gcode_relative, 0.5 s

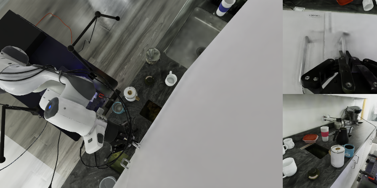R 554 52 604, 76 8 -64, -10 100 0, 9. Camera 539 140 1327, -10 13 -99, 83 55 -1

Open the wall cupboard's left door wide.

G91 G1 X-91.7 Y19.5 Z0.2 A0.0 B0.0 C-9.2 S0.1
